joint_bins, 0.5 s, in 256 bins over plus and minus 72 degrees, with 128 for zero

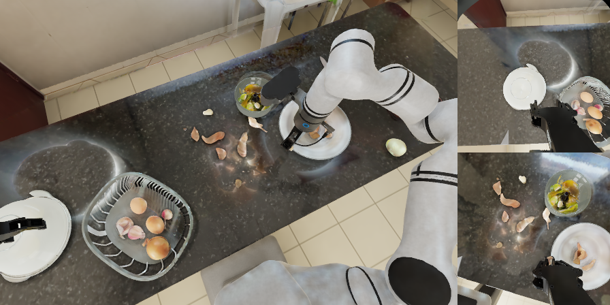R joints 65 53 -110 -85 -81 -110 209, 327 -249 70, 1 0 -100, 32 -95 0, 13. L joints -76 -41 127 42 83 111 -178, 376 403 143, 8 4 -100, -3 -100 -4, 61. Camera 180 11 645, 32 -15 -93, -43 -90 0

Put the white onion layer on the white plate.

135 133 113 199 109 137 60 0 128 128 128 128 128 128 128 255
